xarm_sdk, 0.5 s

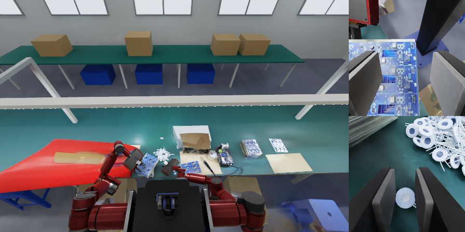R 458 50 35, 47 52 -71, 74 -67 0, 17. L 367 223 196, -31 -54 -78, -87 49 1, 43. Camera -126 -19 1318, 69 -2 -73, -3 -100 1
right.set_servo_cartesian([457.7, 50.1, 34.7, -179.9, -44.9, 47.8])
right.set_gripper_position(183)
left.set_servo_cartesian([366.9, 223.1, 195.9, 179.5, -38.4, -118.8])
left.set_gripper_position(465)

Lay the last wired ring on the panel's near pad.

right.set_servo_cartesian([459.4, 37.1, 38.5, -180.9, -44.2, 49.0])
right.set_gripper_position(167)
left.set_servo_cartesian([367.0, 223.3, 195.9, 179.5, -38.4, -118.8])
left.set_gripper_position(471)
